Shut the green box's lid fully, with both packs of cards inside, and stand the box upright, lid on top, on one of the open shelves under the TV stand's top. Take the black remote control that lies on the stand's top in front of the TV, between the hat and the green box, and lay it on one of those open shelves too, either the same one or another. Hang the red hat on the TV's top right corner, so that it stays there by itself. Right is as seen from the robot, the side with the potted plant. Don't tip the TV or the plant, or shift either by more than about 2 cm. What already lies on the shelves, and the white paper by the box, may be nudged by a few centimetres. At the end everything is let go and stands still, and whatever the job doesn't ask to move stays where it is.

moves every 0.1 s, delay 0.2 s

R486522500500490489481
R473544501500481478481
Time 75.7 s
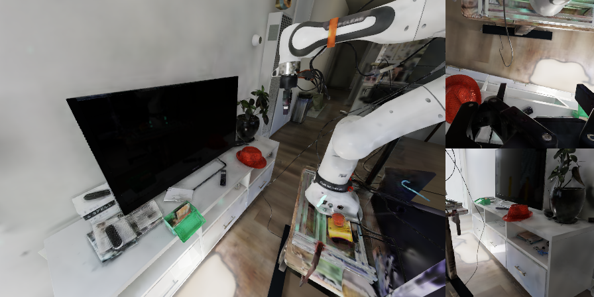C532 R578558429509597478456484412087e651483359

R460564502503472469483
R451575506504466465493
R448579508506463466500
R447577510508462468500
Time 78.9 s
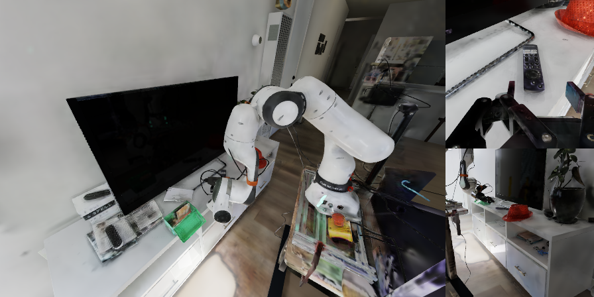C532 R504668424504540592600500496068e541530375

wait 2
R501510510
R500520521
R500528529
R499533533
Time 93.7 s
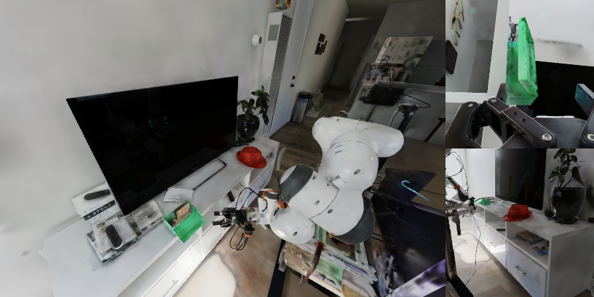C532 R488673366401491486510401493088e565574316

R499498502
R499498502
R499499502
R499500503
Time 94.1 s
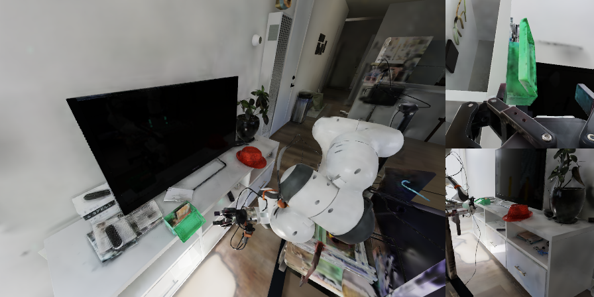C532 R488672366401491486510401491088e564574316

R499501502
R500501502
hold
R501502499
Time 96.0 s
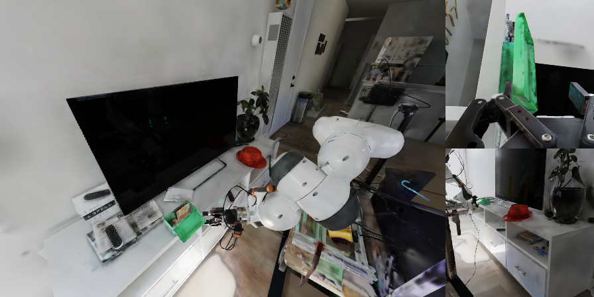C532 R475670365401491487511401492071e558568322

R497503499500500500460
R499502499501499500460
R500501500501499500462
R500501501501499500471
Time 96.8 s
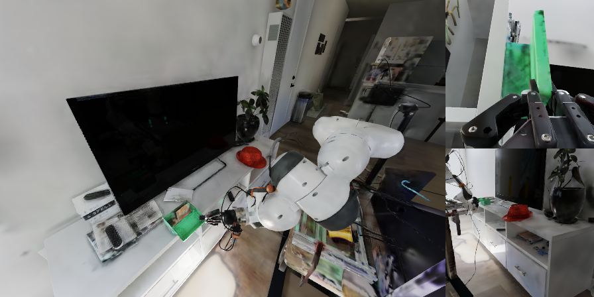C532 R474671365401491488510401491016e558568322

R501501499
R501501498
R501500498
R501500498
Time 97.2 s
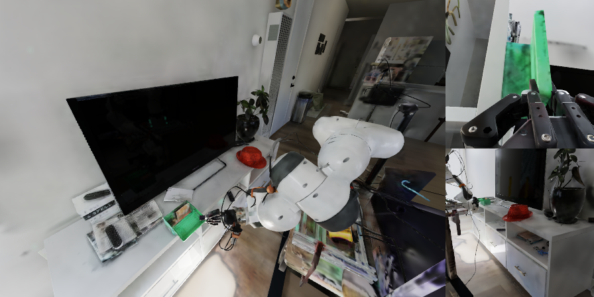C532 R474671365401492487510401491016e558569322

hold
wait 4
R501497495495505495490
R501494489491510490490
R500489483485517484490
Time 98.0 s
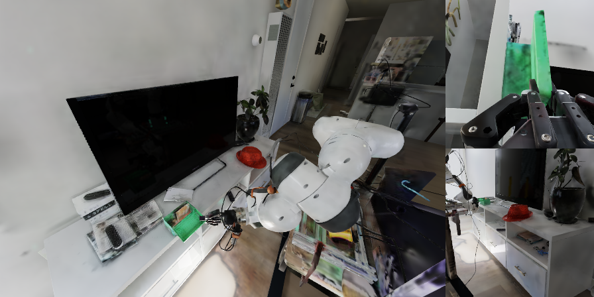C532 R474671364401492487510401491016e558566321

R500485478480523480490
R500482476475526478490
R500480476472527478490
R499479482471527479490
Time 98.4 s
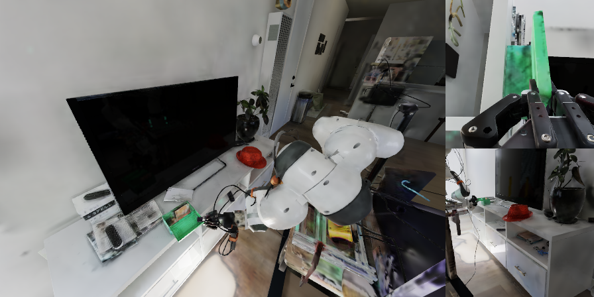C532 R471669360400505503496400506016e558553321

R497479489470527480490
R495479496469527483490
R492479500469527485490
R489480502469527488490
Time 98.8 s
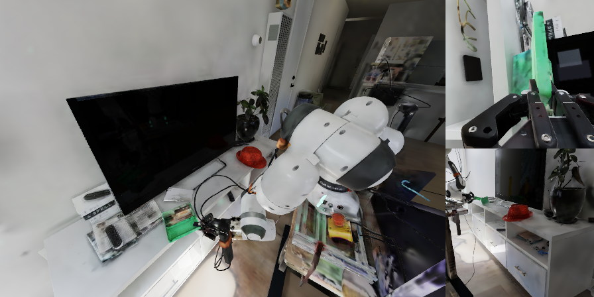C532 R469665352407528523482409537016e558532327

R487481503469527490490
R484482505468526492490
R482483507468526494490
R480484510468526497490
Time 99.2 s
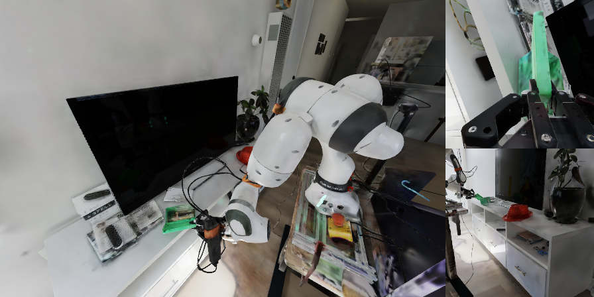C532 R466661352417544533486425564016e556521336

R478486512467525498490
R478487514467525501490
R478489515467525502490
R479491517468525505490
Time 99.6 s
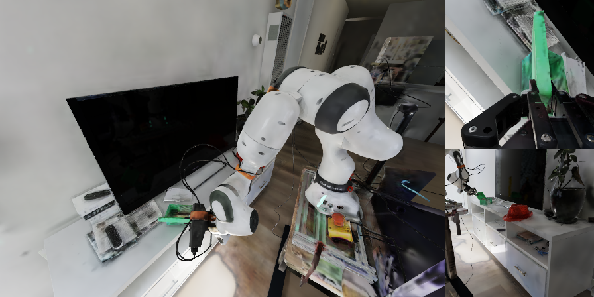C532 R459656354428559537507453588016e553516347

R480492518468525506490
R482494518469525508490
R484496518469525510490
R489498516472521510490
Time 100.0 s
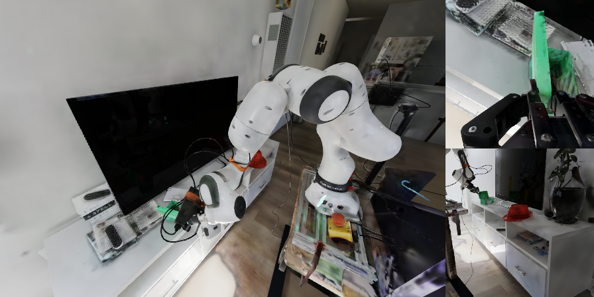C532 R453654359432565534533484593016e551515356

R493499513475516511490
R497500511480509509490
R501501511483505508490e497497530
R503501511489502505490e498497525
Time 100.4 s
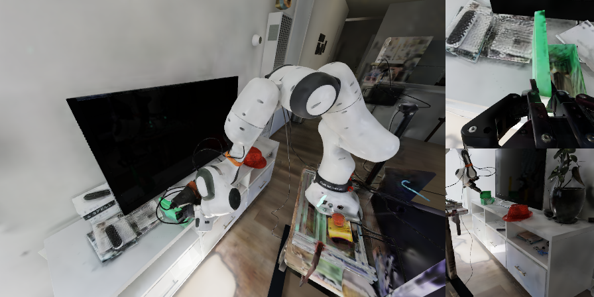C532 R450653361431566531549510587016e549515361

R504501511494501502490
R505501510
R506501508
R506501507
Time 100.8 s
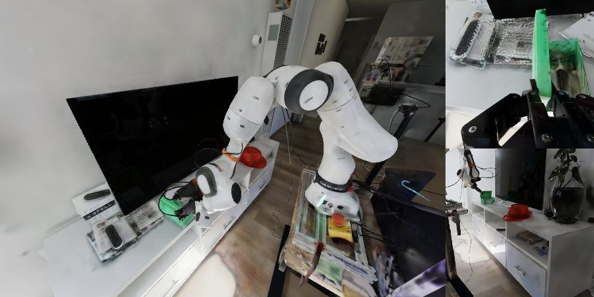C532 R449654362429565525550523583016e549515366

R506501507
R506501507
R505501507
R505501506
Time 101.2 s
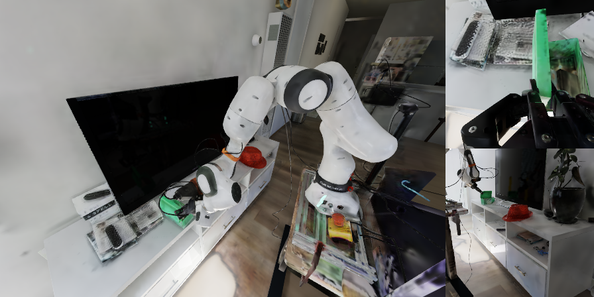C532 R449654363428565525550524583016e549515367

R505501506
R505501506
R505501506
R505501506
R505501506
R502501510508502497540
R499501514515503495540
R501496519523504496540
R502487519527503500540
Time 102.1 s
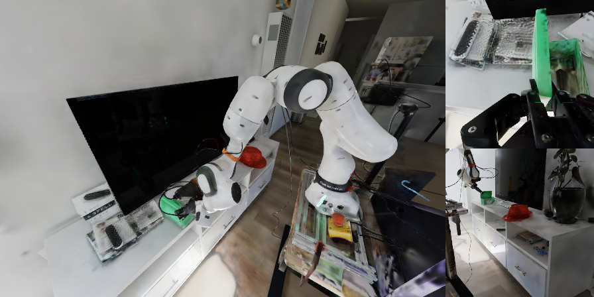C532 R450654364430566528552520583026e549515365

R505486519523502504540
R509487521518501507540
R512494526514501508536
R513499530511501509527
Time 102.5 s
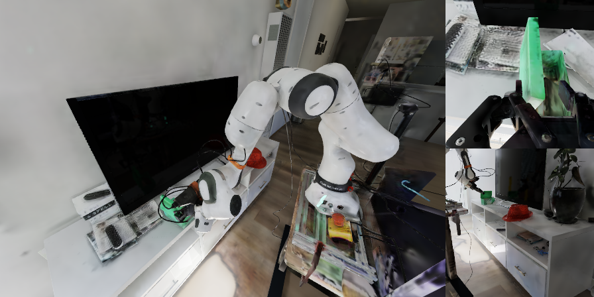C532 R451654367430559541554505584056e549516361

R511503528509500509519
R510506525507500509511
R508506521506499508500
R507506519506499508500
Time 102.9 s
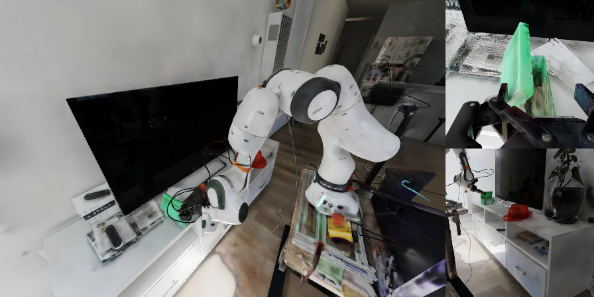C532 R455656374427549548555500583087e549517358

R506506518506499507500
R505507518506499507500
R503507515504498506500
R501507512503498504500
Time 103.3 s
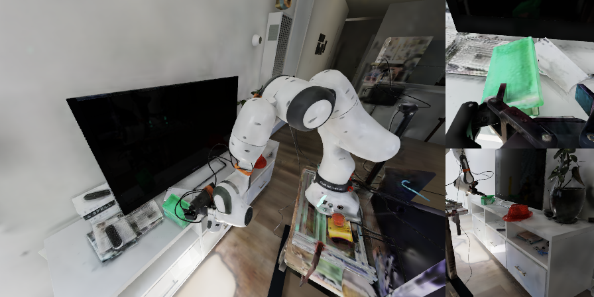C532 R460661380425542551556500583088e547522357

R498502508503498503500
R498502506
R500494505
R500487504
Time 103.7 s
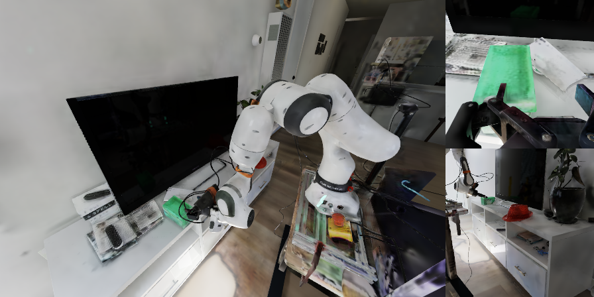C532 R460663382423539551555501583088e546525356

R507486496
R514485487
R521487477
R526489469
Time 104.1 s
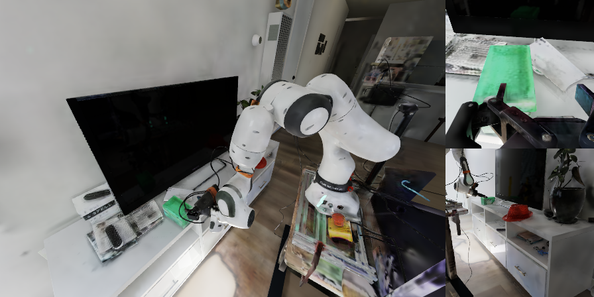C532 R461663381423539550555501584088e546524355

R523496468
R517500471
R505509478503500502500
R496518484504500502500
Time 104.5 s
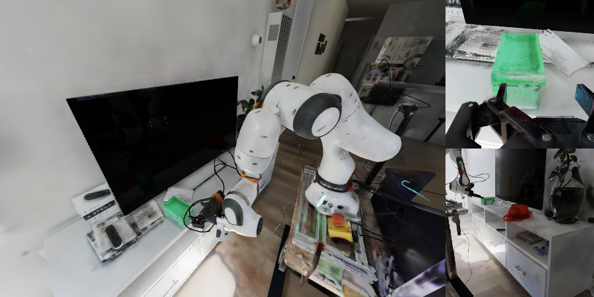C532 R468664370422540548553501585088e547525350

R487528487504500501500
R481534487504500501500
R482525492504500502500
R485514496505500502500
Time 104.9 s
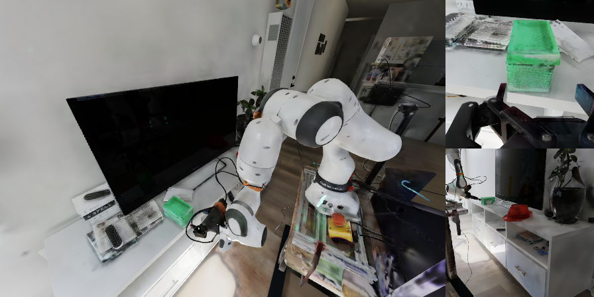C532 R469670364421540547551500586088e547529347

R488503500504501501500
R490496501504501501500e498504503
R491492501504501501500
R492492502504501501500
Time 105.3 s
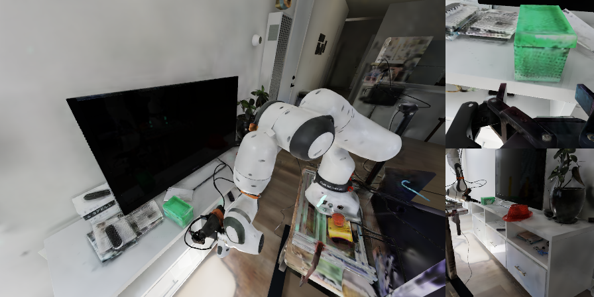C532 R466677362420539546550500586088e545536346

R495494503503502500500
R497497503
R499499503
R500500502
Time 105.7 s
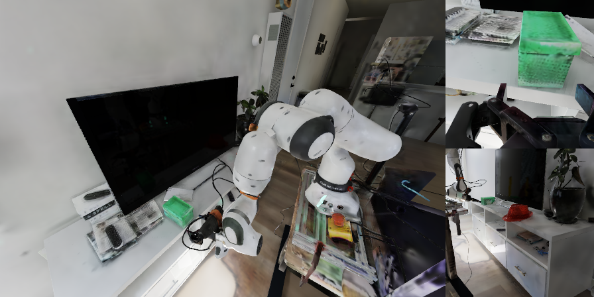C532 R464675362420537548551498586088e545536346

hold
hold
hold
hold
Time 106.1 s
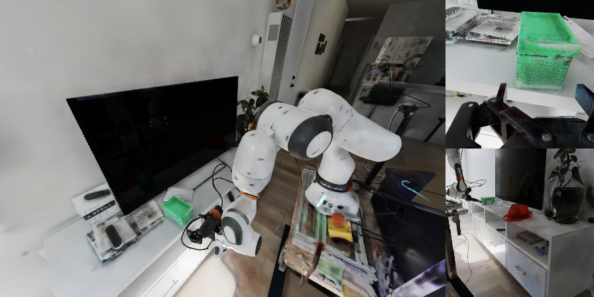C532 R464675363421537549552497586088e544536347

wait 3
R496500505500500501500
R491501509500501502500
R487502513500502502500
R483504515500502503500
R482505515500502503500
R481506514500502503500
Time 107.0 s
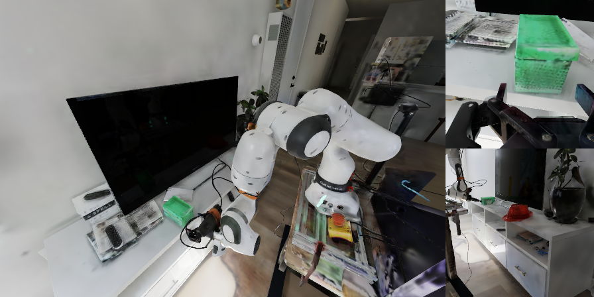C532 R462674365421536550553498585088e544537348

R481505512501501503500
R481505511501501503500
R480505511501501504500
R480504511500501504500
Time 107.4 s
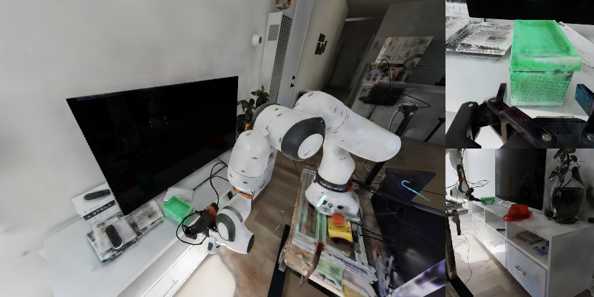C532 R457675369422533553556500583088e543540350

R485504508
R490504505
R494504502
R496504501
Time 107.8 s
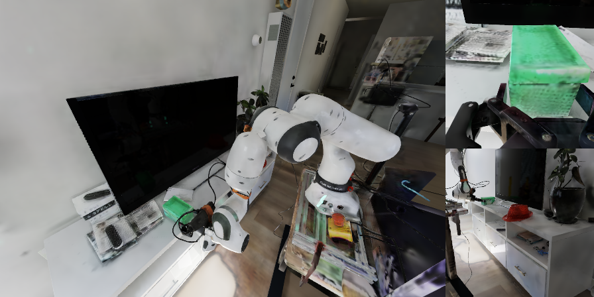C532 R453675372422531554557501582088e542542351

R497503500
R498502499
R499501498
R499500498
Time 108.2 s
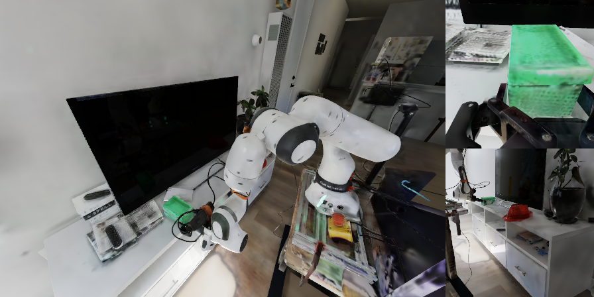C532 R452676372422530554557501582088e542543351

R500500497
R500500498
R500500498
hold
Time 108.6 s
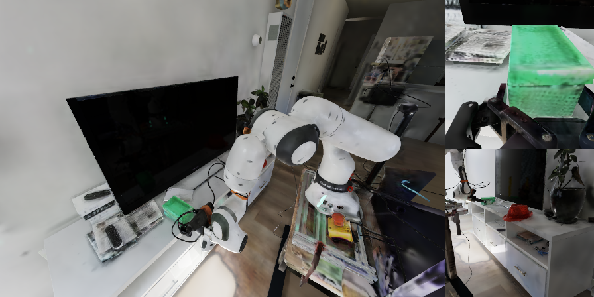C532 R452676372421530554557501582088e542544351

hold
hold
hold
hold
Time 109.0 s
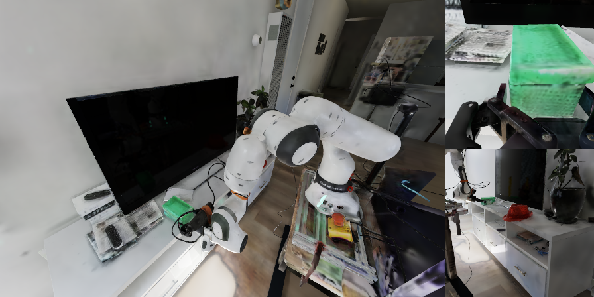C532 R452676372421530554557502582088e542544350

R501500500500500500460
R501500500500500500460
R501500500500500500460
R501500500500500500460
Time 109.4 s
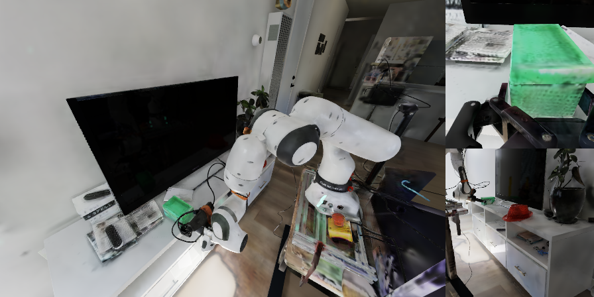C532 R452676372421530553556502583078e542544350

R501500500500500500460
R501500500500500500460
hold
hold
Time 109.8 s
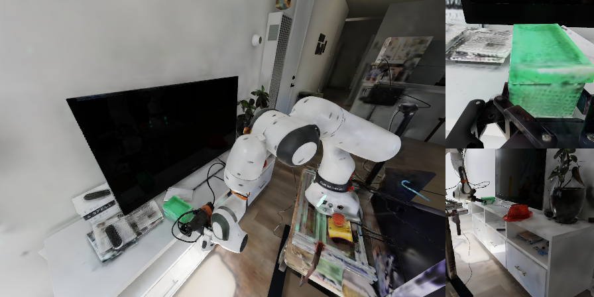C532 R452676372421530553556502583078e542543350

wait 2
R512491495500501500490
R522483489500503500490
R544477484499510501490
R562470482498518502490
R578464482498527503490
R586461483498531503490
R588465488498533502490
